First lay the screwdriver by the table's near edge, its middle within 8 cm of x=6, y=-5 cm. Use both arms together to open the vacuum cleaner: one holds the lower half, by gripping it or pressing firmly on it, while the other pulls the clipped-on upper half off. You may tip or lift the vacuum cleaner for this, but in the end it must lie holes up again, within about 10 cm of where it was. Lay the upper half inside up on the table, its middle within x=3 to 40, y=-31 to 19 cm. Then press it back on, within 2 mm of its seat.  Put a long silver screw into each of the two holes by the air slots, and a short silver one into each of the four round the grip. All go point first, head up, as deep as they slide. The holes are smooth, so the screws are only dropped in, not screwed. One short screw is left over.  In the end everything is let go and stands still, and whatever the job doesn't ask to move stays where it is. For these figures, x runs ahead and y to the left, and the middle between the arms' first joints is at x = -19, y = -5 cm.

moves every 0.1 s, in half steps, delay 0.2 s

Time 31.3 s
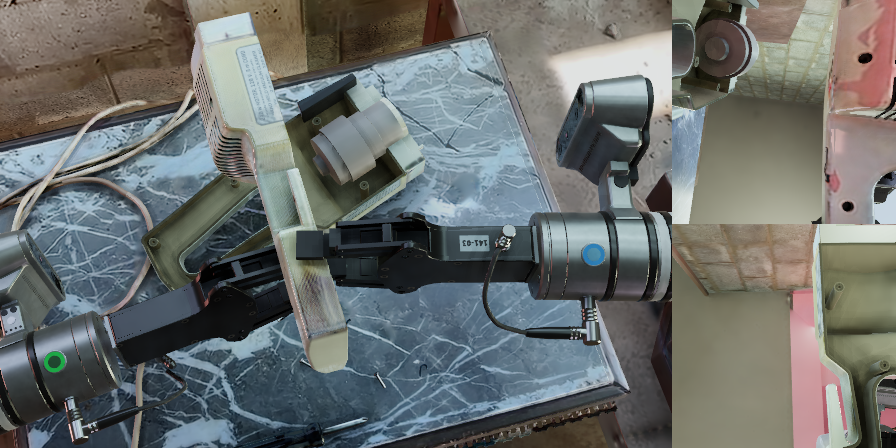C568 R491645301400500500500600501032e587672257 L495660304593500537495401512033e425669222

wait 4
L500502502500500502514
L500502502500500502514
L502500500500500500511
L502498498
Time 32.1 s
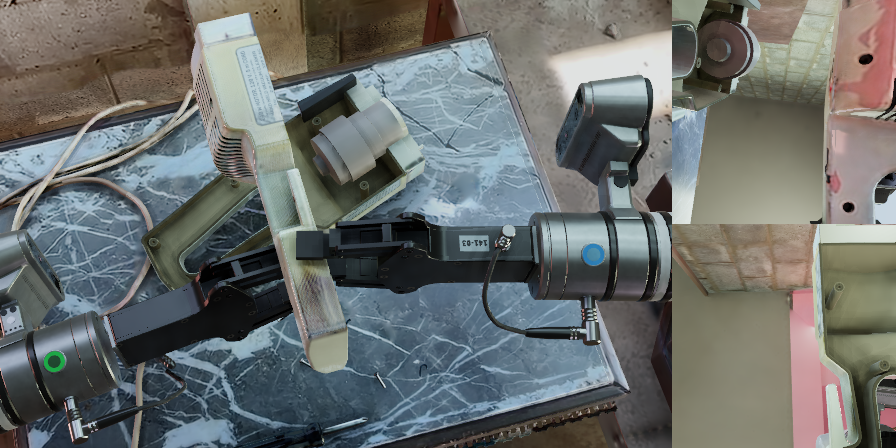C568 R491645301400500500500600500032e587672257 L494660305593501537496401513044e425669222

hold
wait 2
L475498489
L448498478
L428502476
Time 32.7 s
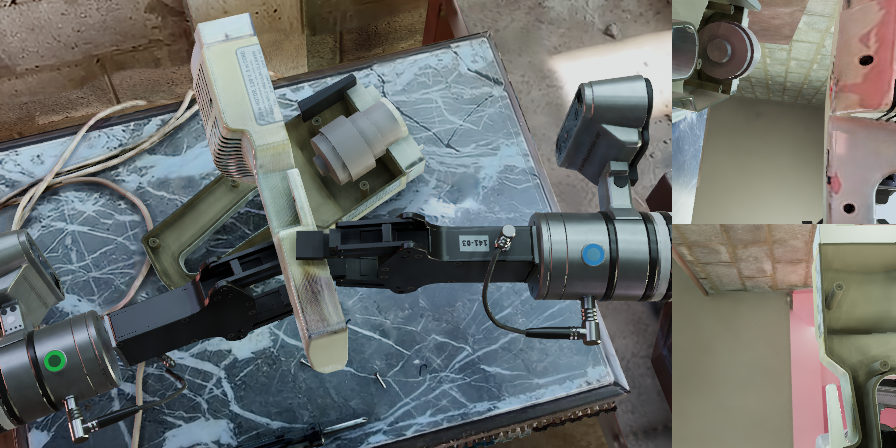C568 R491645301400500500500600500032e587672257 L494660303593500536495401512046e424668221

L428504474
L446504482
R526508503507504487490 L473504491
R552516505517510476490e563472496 L492502497
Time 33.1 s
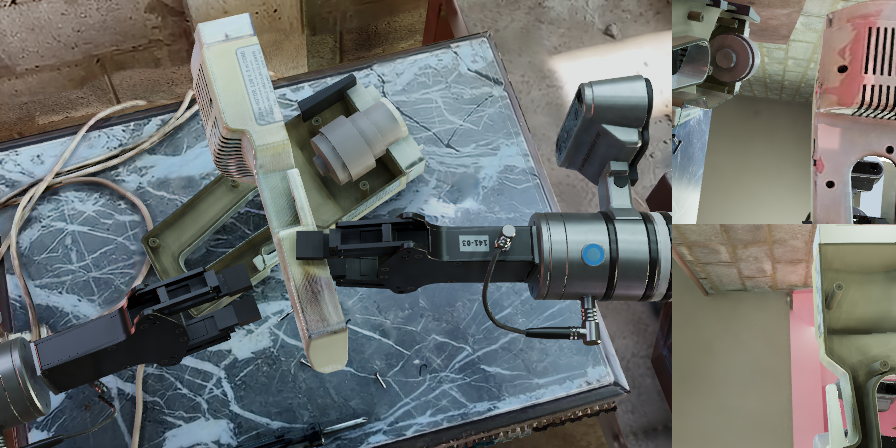C568 R491645301400500500500600500032e589671257 L481660299593500536496401512046e420666219

R563520511521514468490e573462498
R563520513520514466490
R557520514518512464490
R555522514516510463490
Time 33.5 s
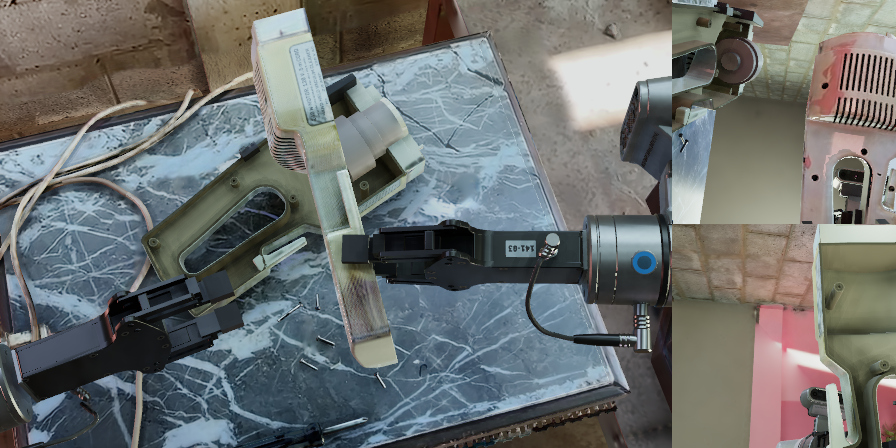C568 R502648302402519509520597512032e599665257 L480660299593501536496401513046e419666218

R551520515516510461490
R546520517514512461490
R543520515514510461490
R541522516514508461490
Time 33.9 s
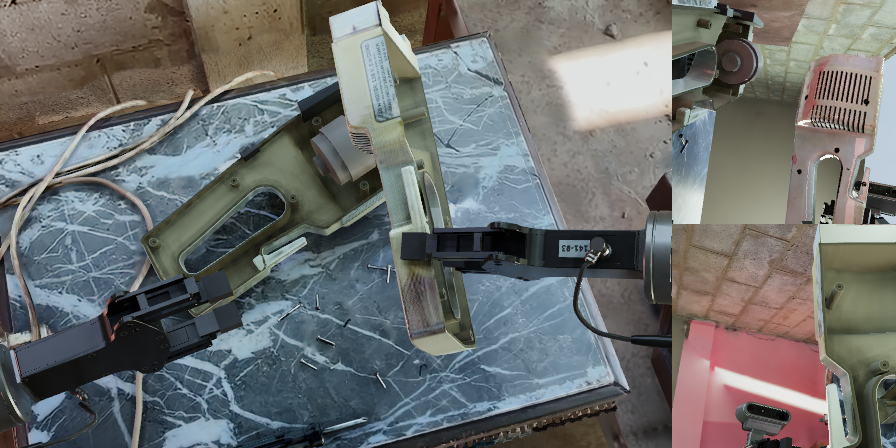C568 R513652305412543519546587517032e609654261 L480660299593501537496401513046e418666218

R536522518514508461490
R534522518514508461490
R533526515512506459490
R530526517512506459490
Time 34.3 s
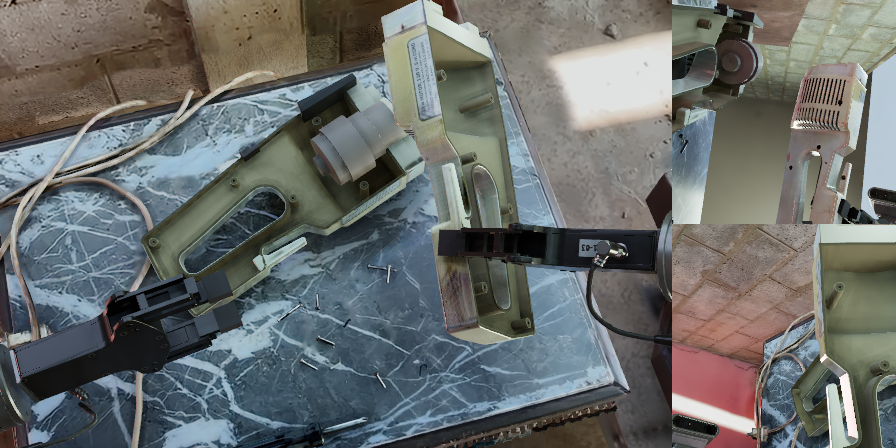C568 R520657307427563528568570519032e614641268 L480660299593501537496401513046e418666218

R528526519512504461490
R526526519512504461490
R522530516510504461490
R520528516512500461490
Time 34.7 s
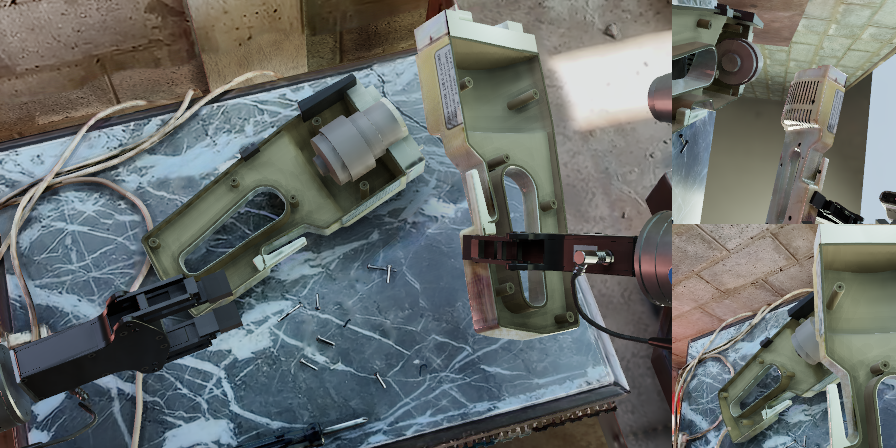C568 R526664309449579534586547519032e612626278 L480660299593501537496401513046e418666218

R519530514512498461490
R517534512510498461490
R517538508510496461490
R518540504508494463490
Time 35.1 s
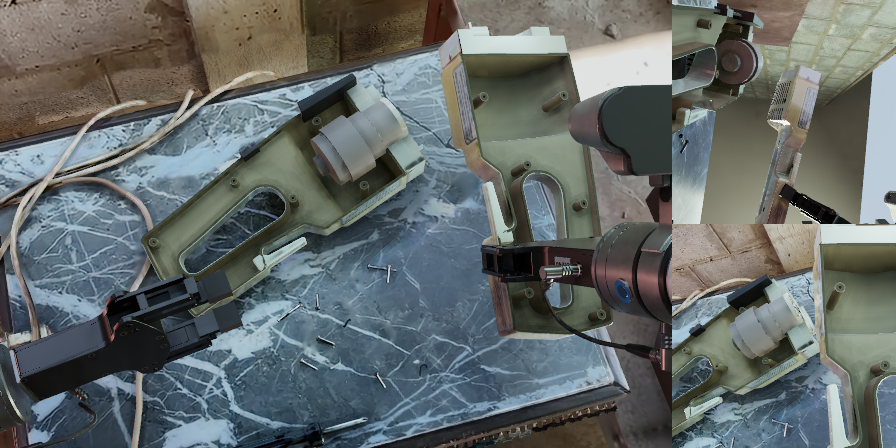C568 R532673311475589538596519519032e601616289 L480660299593501537496401513046e418666218

R519548496506492466490
R517550492503492472490
R509536493502494482490
R498530498501498492490
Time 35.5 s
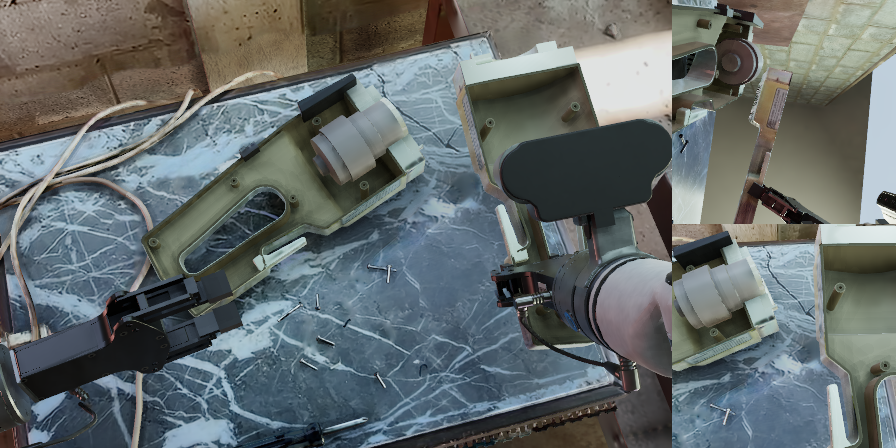C568 R537683310497591541597493524032e588615296 L480660299593501537496401513046e418666218

R494532499
R494530497
R496526498e498506500
R496520500e498502500
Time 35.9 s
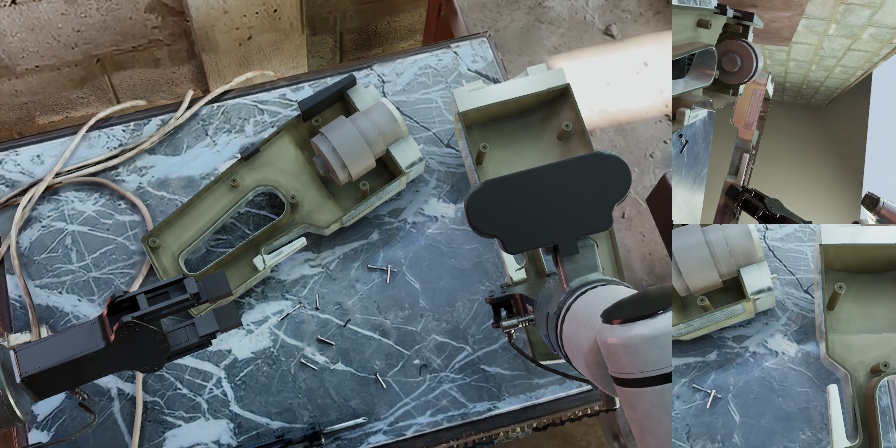C568 R537689309500591541596489524032e583619298 L480660299593501537496401513046e418666218

R498514504
R498512504
R498512500
R496510500
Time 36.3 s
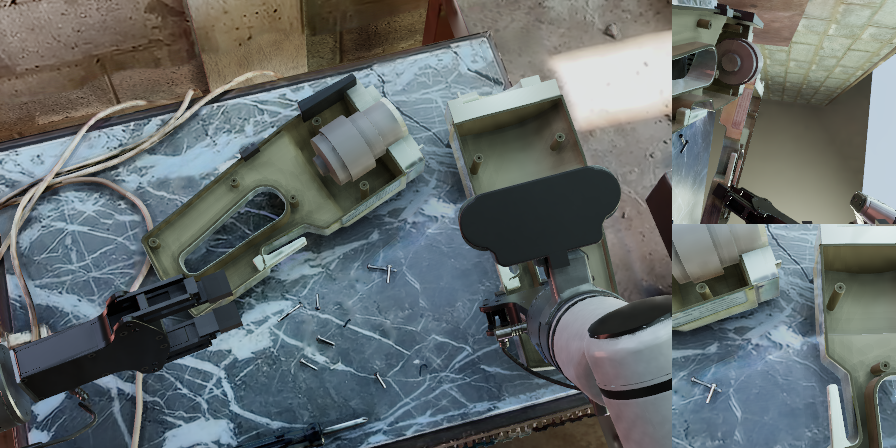C568 R537693309500591541596489525032e583621298 L480660299593501537496401513046e418666218

R496512500
R498512502
R498506502
hold
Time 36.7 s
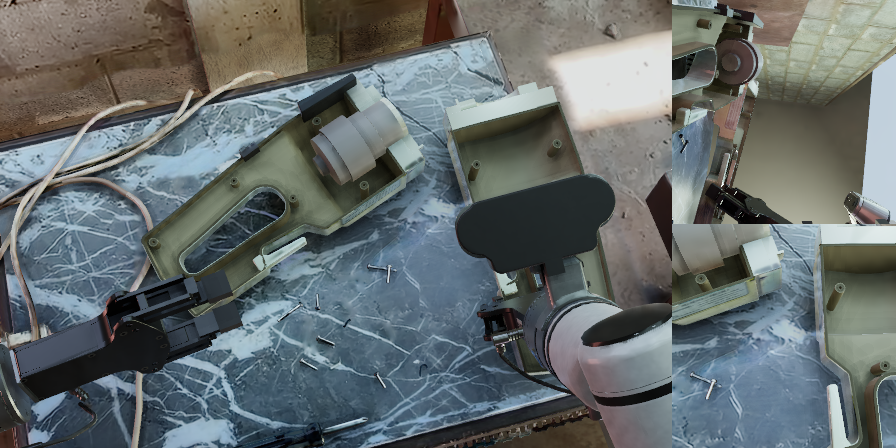C568 R536695309499591541596490525032e583622297 L480660299593501537496401513046e418666218

R498502500500498500514
R498502500500498500513
R500502500500500500510
hold
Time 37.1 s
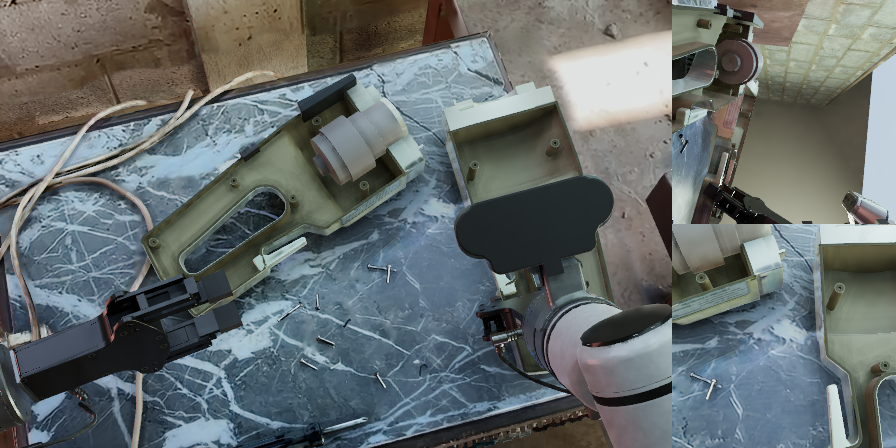C568 R536695309499591541596490525042e583622297 L480660299593501537496401513046e418666218

hold
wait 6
R499480492498500498500
R500462484496500498500
R495450485494500499500
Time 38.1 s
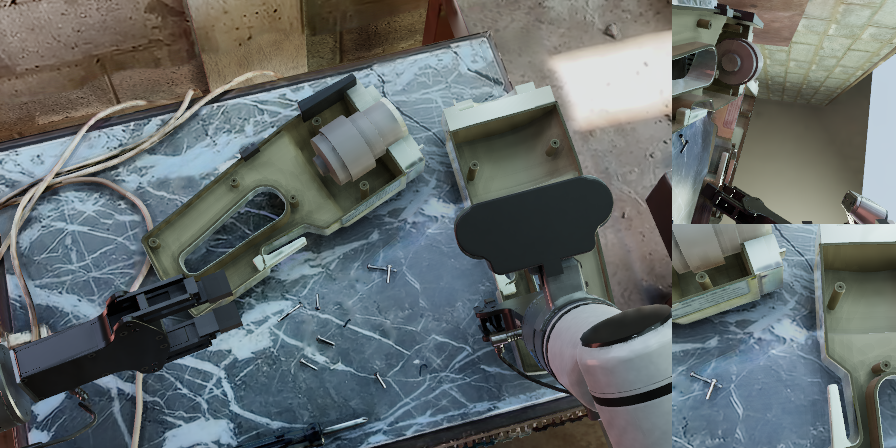C568 R537695308500592540596489525043e583621298 L480660299593501537496401513046e418666218

R499448486494502499500
R501468494
R500488502
hold
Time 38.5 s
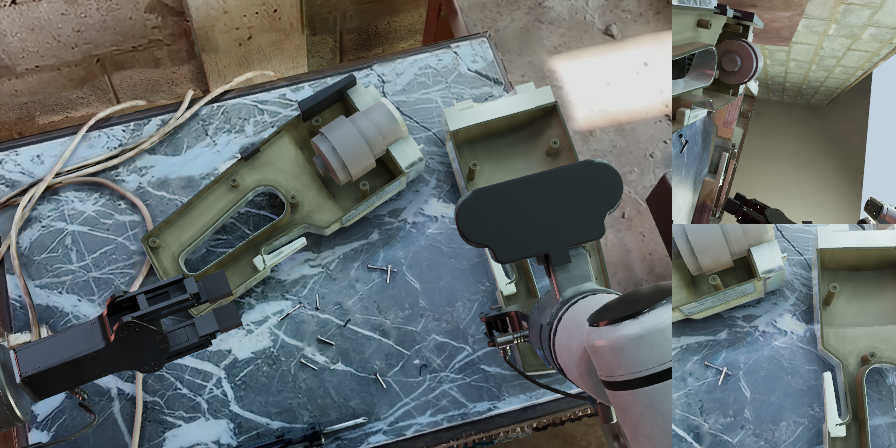C568 R536686305501593536596490525043e581616298 L480660299593501537496401513046e418666218

hold
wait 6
R501516506
R501528510502498500500
R501532506
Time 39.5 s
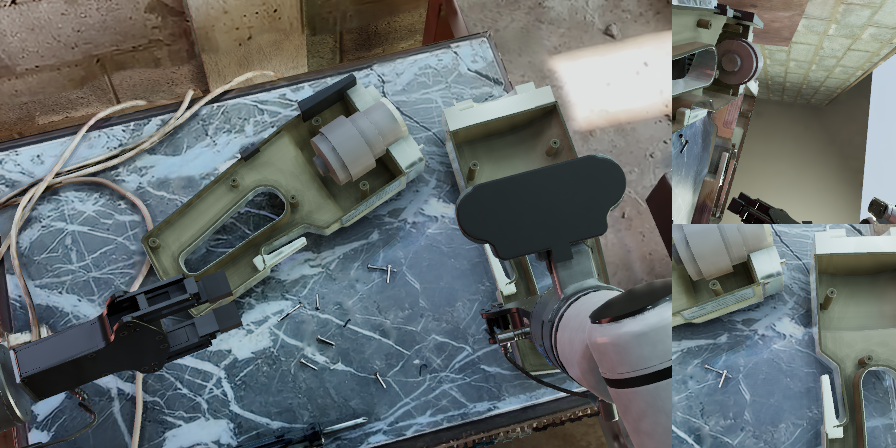C568 R536686306501593537596489525043e581616298 L480660299593501537496401513046e418666218

R498526504
R498518502
R498516500
R500516500
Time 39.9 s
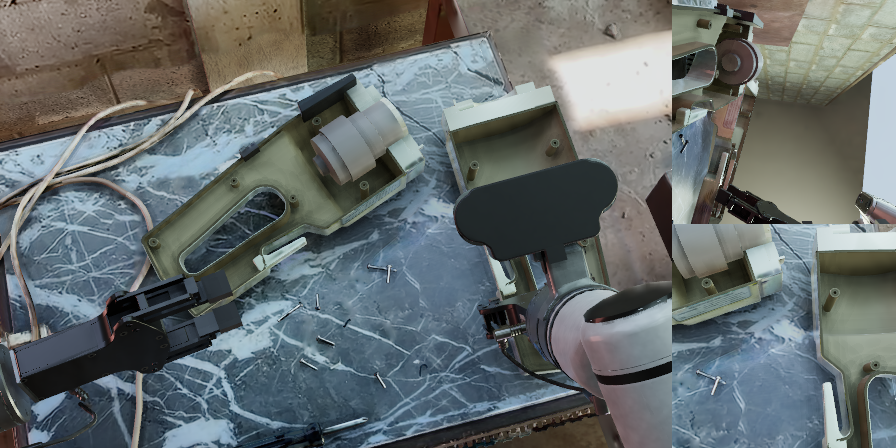C568 R536691308501593538596489525043e583619298 L480660299593501537496401513046e418666218

R500516502
R500514502
R498514500
R498514500
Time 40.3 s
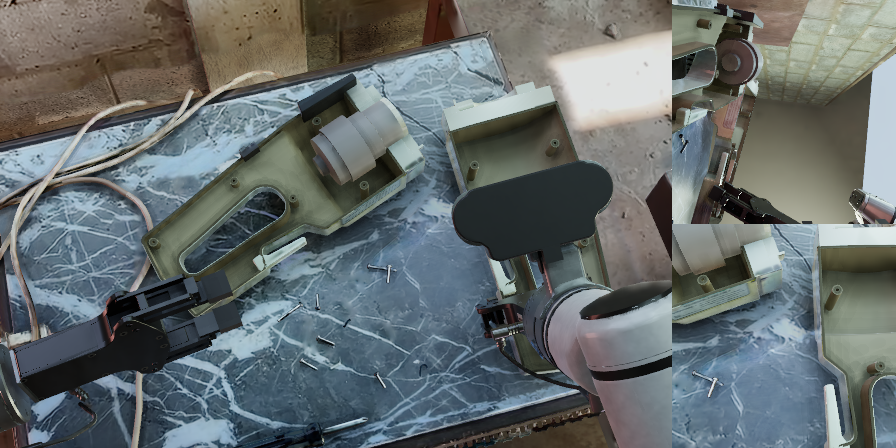C568 R536693309501593538596489525043e583621298 L480660299593501537496401513046e418666218

R498512500500500500500
R500508500
R500504498
R500504498500500500471
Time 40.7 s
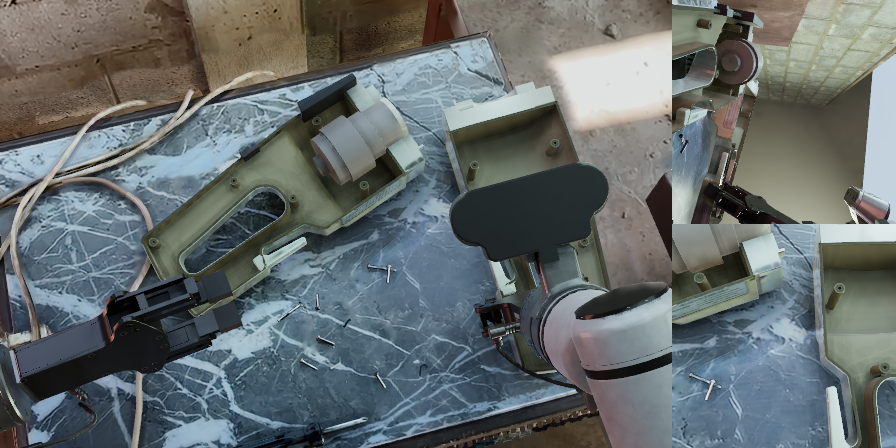C568 R536695309501592538596489525043e583622297 L480660299593501537496401513046e418666218

R498504498500500500471
R498504496500498500482
R498502496500498500484
R500502496498500500484
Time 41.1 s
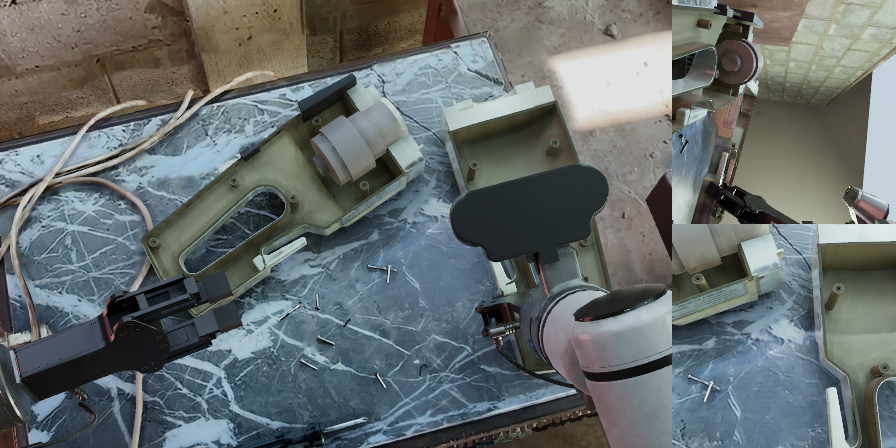C568 R536695310501592539596489525032e583622297 L480660299593501537496401513046e418666218

R500502496498500500484
R500502496
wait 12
R504472498
R506442499
R507446513
R496446518505504511490
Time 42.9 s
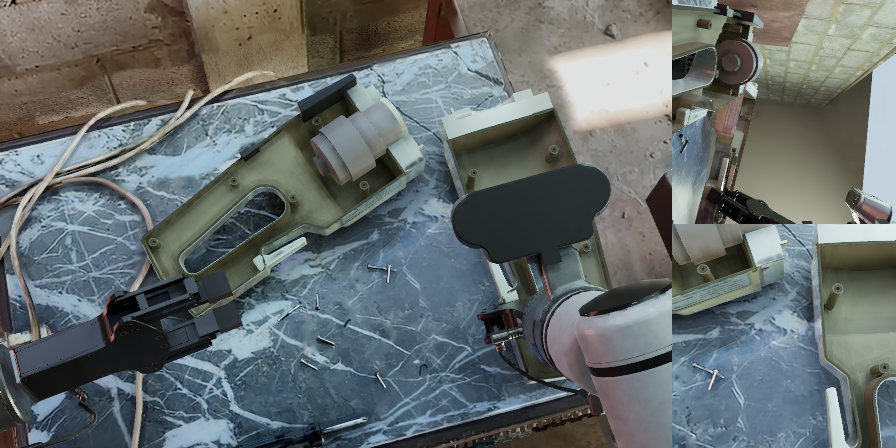C568 R537691307500593536596490526032e584619297 L480660299593501537496401513046e418666218

R486434519502506520490
R490440521504506519490
R488448515501508524490
R477446510498506536490
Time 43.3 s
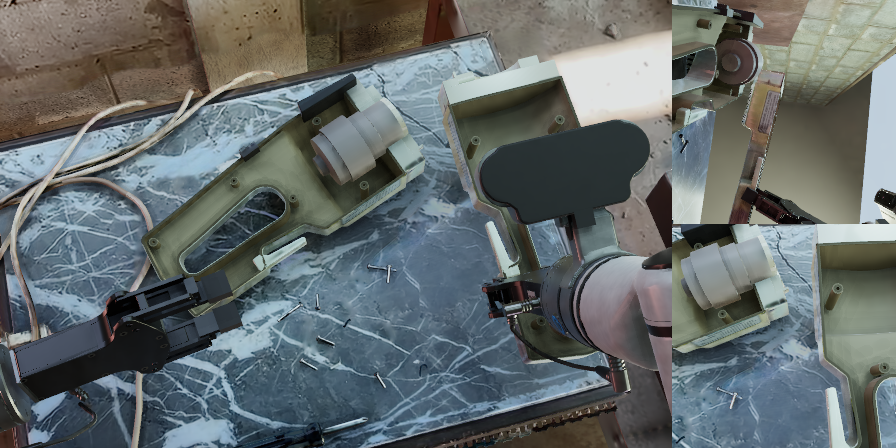C568 R534680310492593537597500523032e591613295 L480660299593501537496401513046e418666218

R481446510498506538490
R489452505496506536490
R488456501496502538490
R488460499496502538490
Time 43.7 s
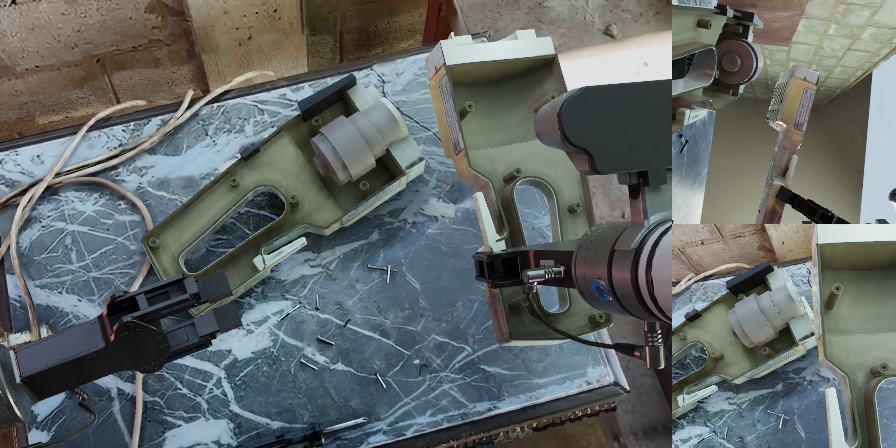C568 R528669310467588534594527521032e604615287 L480660299593501537496401513046e418666218

R488468497492502537490
R483470494492498537490
R479470494490498539490
R477472492490496539490
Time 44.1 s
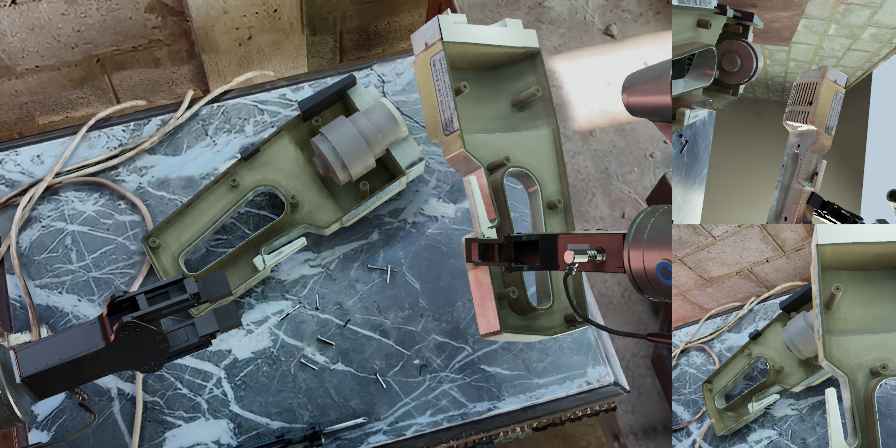C568 R524661308444577530583552522032e614625275 L480660299593501537496401513046e418666218

R475474491490496539490
R471474493490496539490
R467474492490494539490
R465476492490494539490
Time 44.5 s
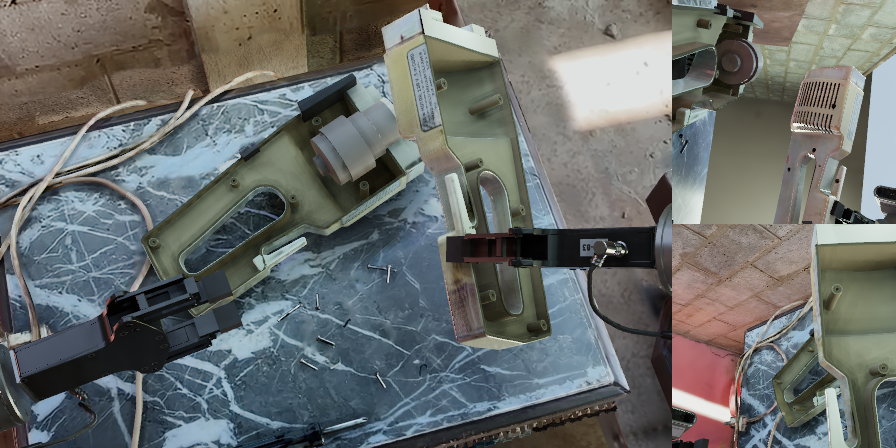C568 R518656306423561521564574521032e615640266 L480660299593501537496401513046e418666218

R463476492488494539490
R459478492486492539490
R453480491486492539490
R451480491486492539490
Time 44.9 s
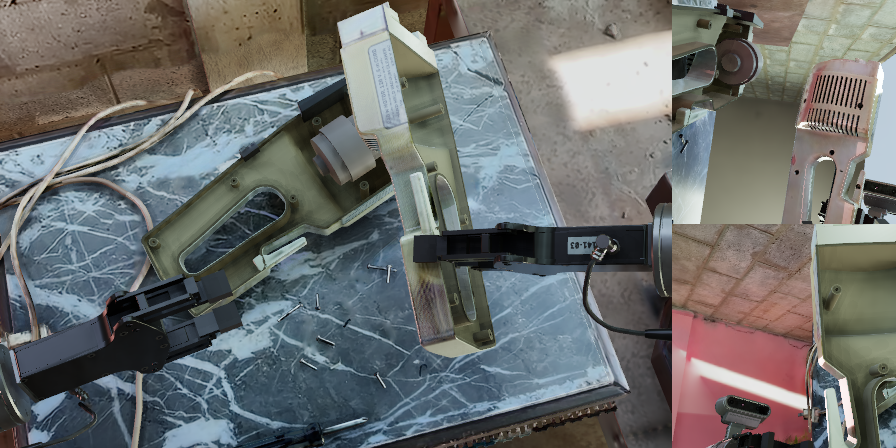C568 R511652304409539512540590518032e610653261 L480660299593501537496401513046e418666218

R447480490484490537490
R443480492482490536490
R438476494480488534490 L521500508
R440478494481490530490 L539500516
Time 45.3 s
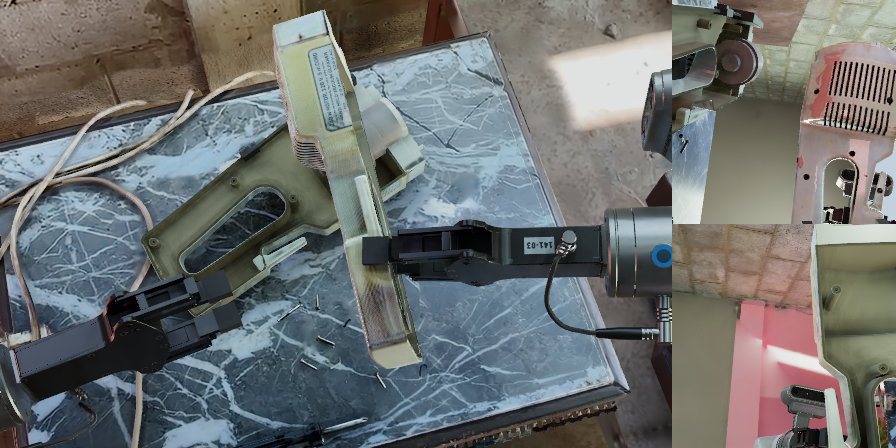C568 R500648302401514503515598509032e599664258 L480660299593501537496401513046e419666218

R458482496488494519490 L535500512
R482490498495496508490 L531498511
R496494502 L531500513
L531498511
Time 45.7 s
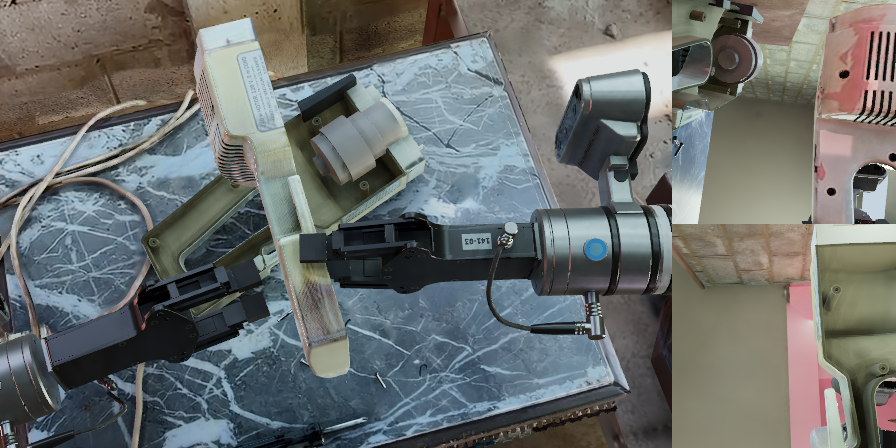C568 R492645301400500497500600500032e591669259 L486660301593501537496401513046e421667219

L525498509
L519498506
L515498506
L514498505
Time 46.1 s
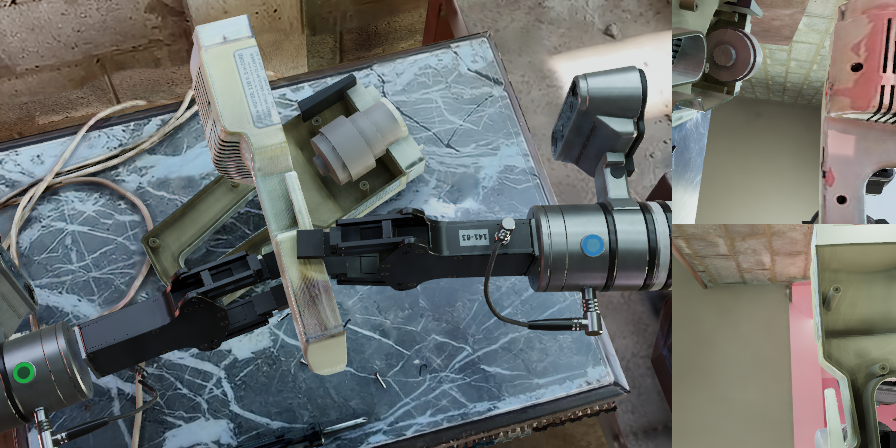C568 R491645301400500497500600500032e591669259 L491660303593501537496401513046e423668221

L514500503
L514500503
L514500505
L512498505
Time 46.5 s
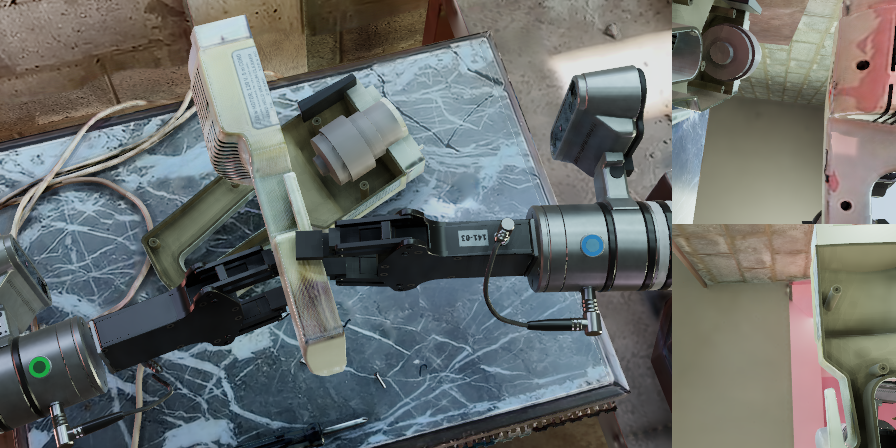C568 R491645301400500497500600500032e591669259 L493660304593501537496401513046e424668221

L508498503
hold
L502500500500502500469
L502500500500502500469
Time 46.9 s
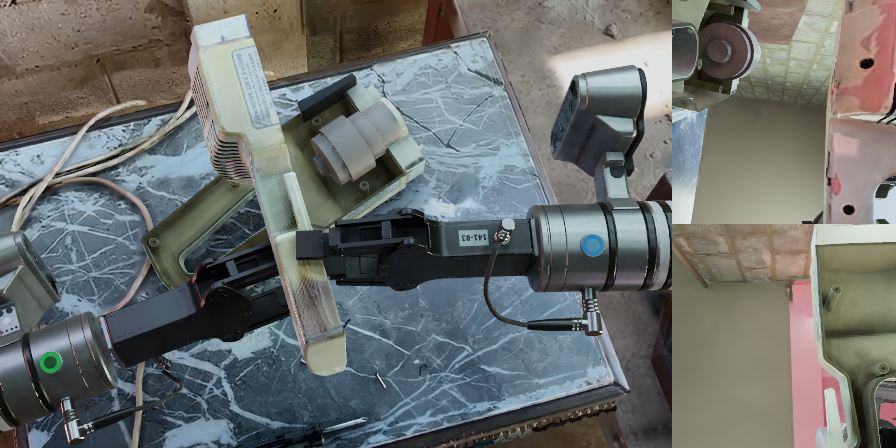C568 R491645301400500497500600500032e591669259 L494660304593501537496401513046e425669222

L500500500500500500481
L500502498500500500483
L500502498500500500483
L500502500500500500483
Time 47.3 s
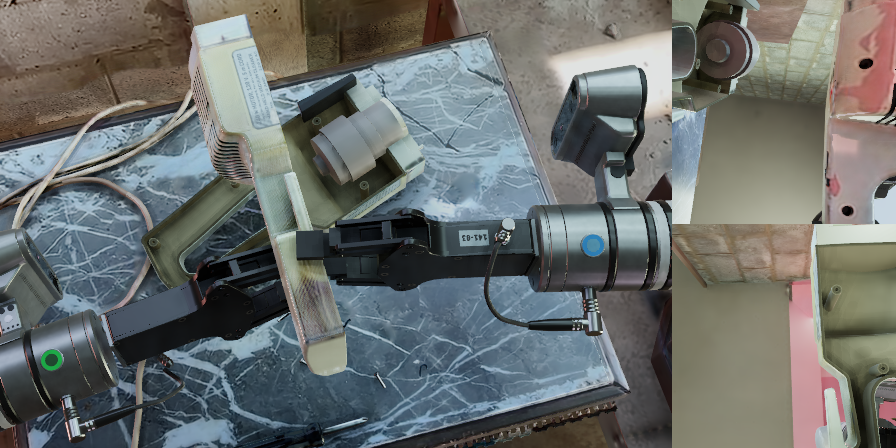C568 R491645301400500496500600500032e591669259 L494660304593501536496401513033e425669222

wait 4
R500500500500500502515
R500500500500500502515
R500500500500500500512
R500504500 L500494500
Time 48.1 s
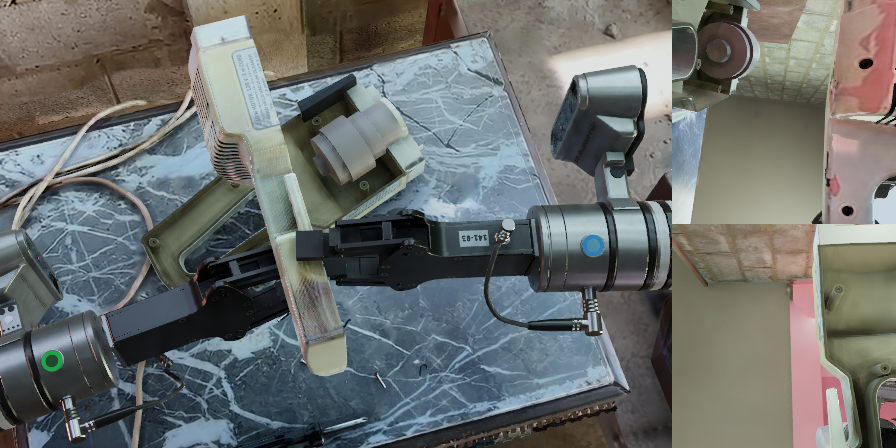C568 R491645301400499496499600501043e591669259 L494661304593501536496401513033e425669222

R500504500 L500494500
L500496502
hold
R530502501
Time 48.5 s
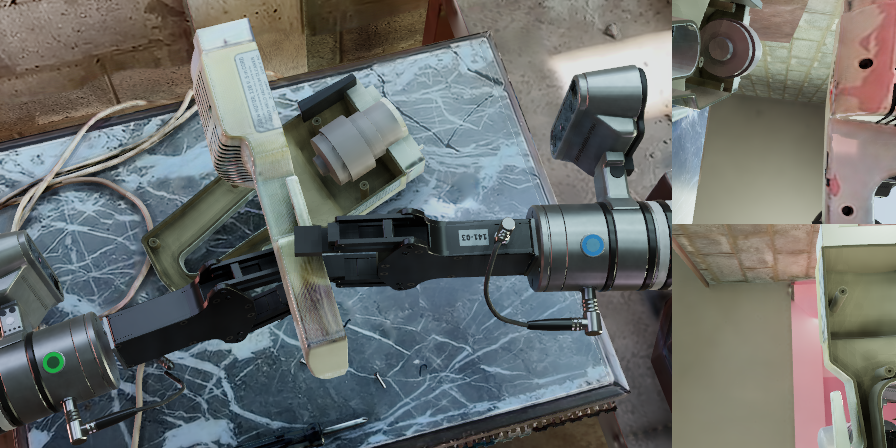C568 R491645301400500497500600500045e591669259 L494660304593501536496401513033e425669222

R560502502
R552502505
R552506505502502496500
R564506507509502495500
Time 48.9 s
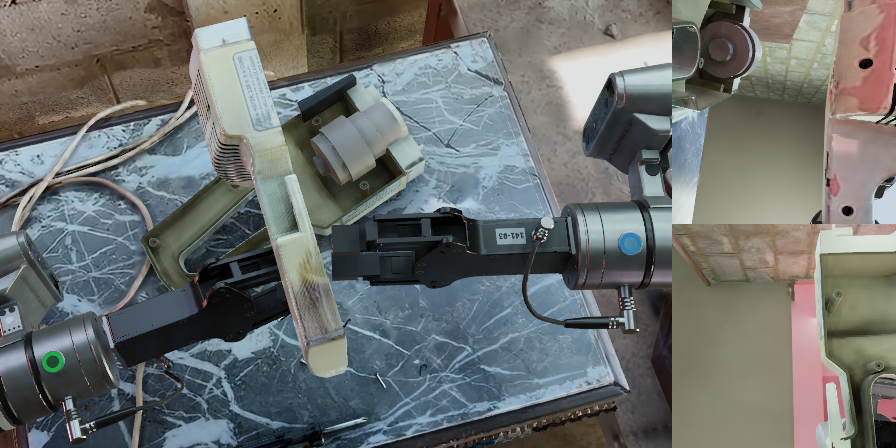C568 R499645301400500497500600501045e595668258 L494660304593501536496401513033e425669222

R561506510509502495500
R546510517515500490500 L493504507508500515490
R540516524526502485500 L484508516517500528490
R533516528532502481500 L480510522520500536490
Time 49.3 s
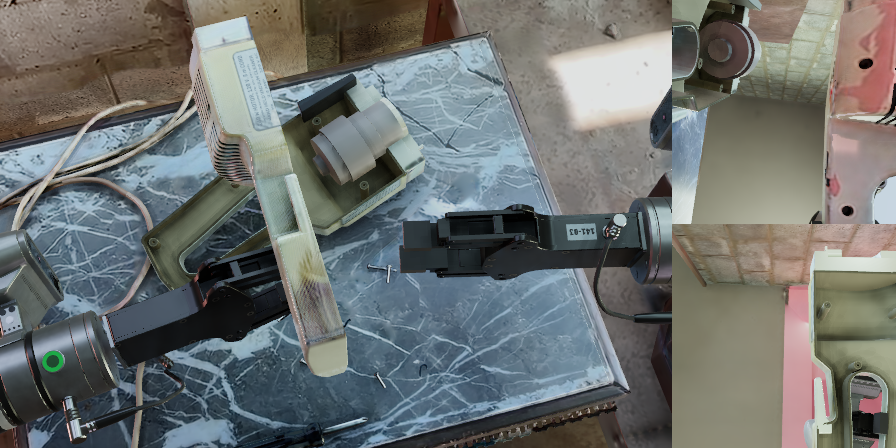C568 R511647304400505498505599509045e600665258 L494661305593503536499401511033e423667223

R529518527530500479500 L480512520520502538490
R529516527530498479500 L482510518518504538490
R531516527531498477500 L480510520516504538490
R529516527531498477500 L482510520514504538490
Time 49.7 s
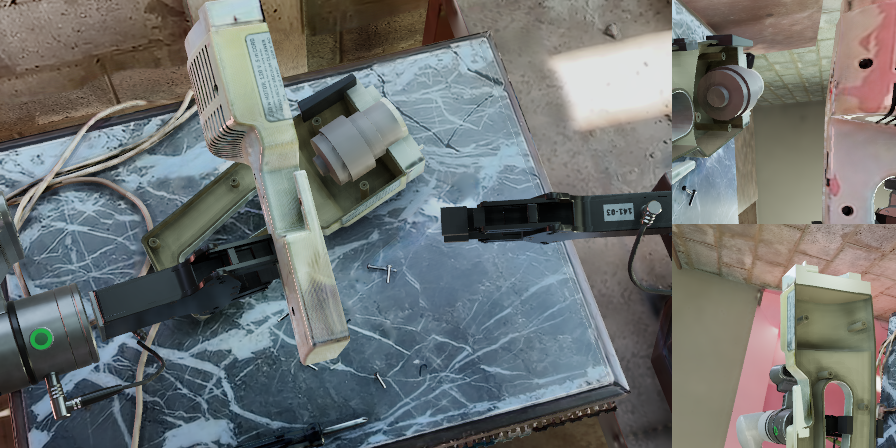C568 R517650309402519501518593532045e604659262 L491663309590522537525403497033e418662228

R529514529531498477500 L482510520514506538490
R529514527529496477500 L482510518514508540490
R529514527529494477500 L480510518512508539490
R529516527529492477500 L480510518510510539490
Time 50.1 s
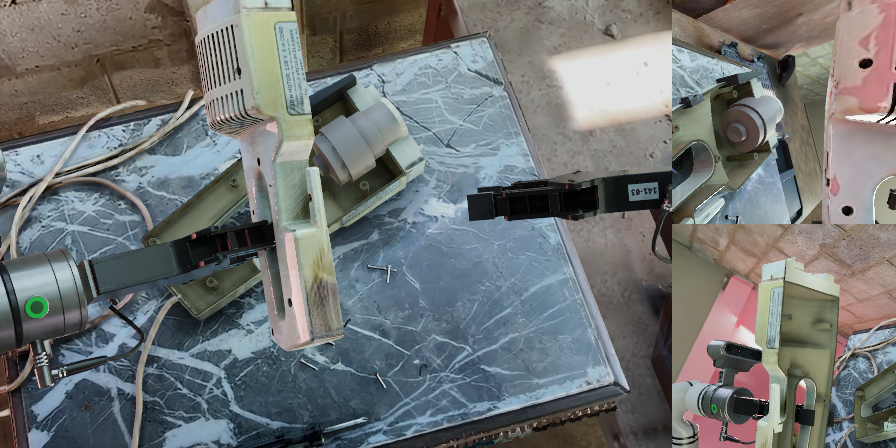C568 R523653315406534504531579552045e607653266 L487665313584541536549414486033e413653235

R529514527527492477500 L480510518510510539490
R529514527527492477500 L480508520508512539490
R529514527527490475500 L480508518508512539490
R530516525525490474500 L480506520508514539490
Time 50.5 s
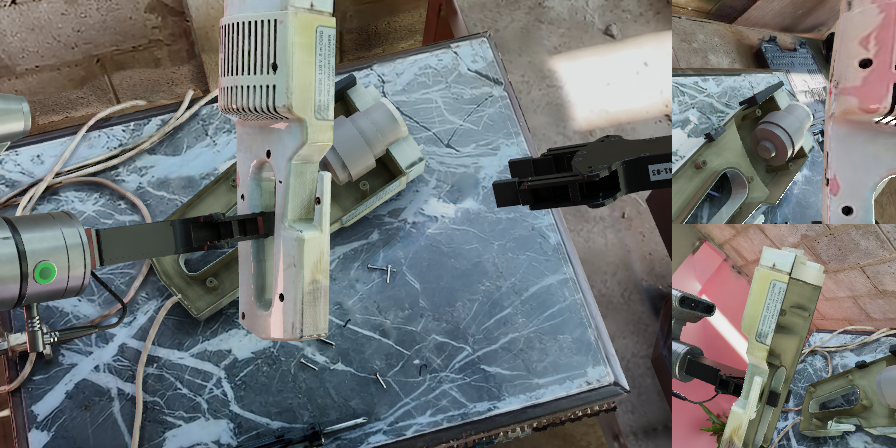C568 R529657320413548508539561569045e609647271 L484667316572560533568431476033e411642243

R528514525525488476500 L482506520506516539490
R526516525525486476500 L482504522506516537490
R521514526525486474500 L482504520506516537490
R516514524523486474500 L480506520504518537490
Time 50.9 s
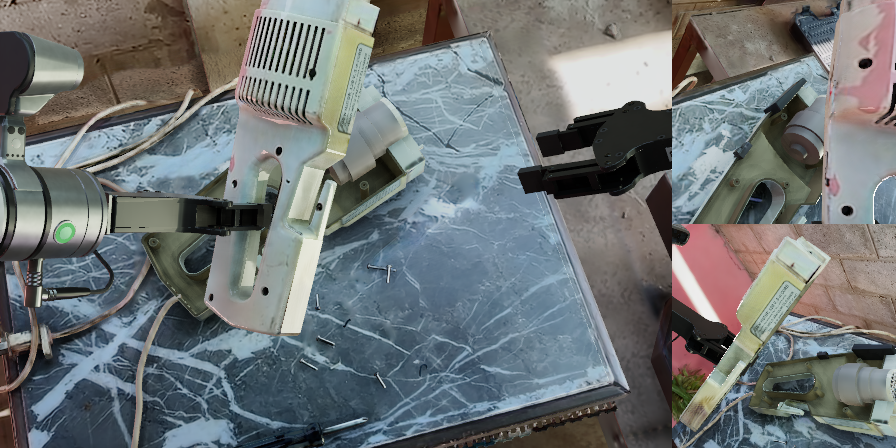C568 R535660326421561511541539582045e609641275 L481669319558577529581453464033e414630252

R510512521523484476500 L480504520504520535490
R496512518523482476500 L480502520503520532490
R484512516523482476500 L482504520503522532490
R472510515522478478500 L484504520501522530490
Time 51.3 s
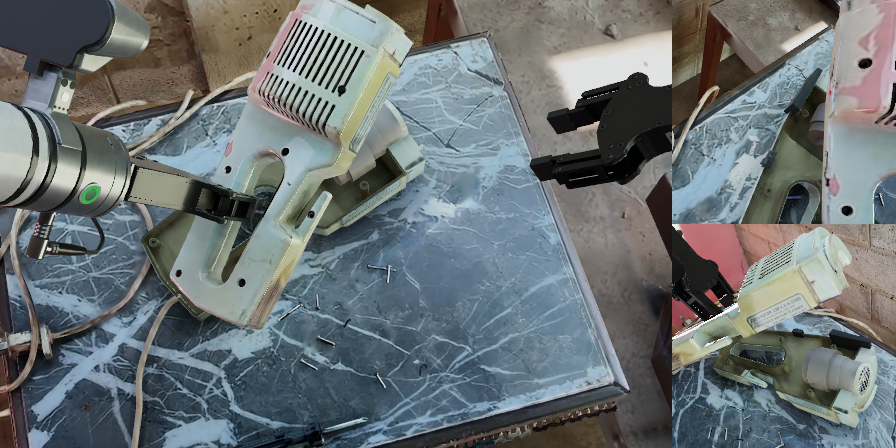C568 R537663330432572513536517592045e607636279 L477671323541588524583475450033e421620260

R466508515520478478500 L484504518501522528490
R475502509513488487500 L491502513500512518490
R489496505506496497500 L491504511498516518490
L482508514500524524490
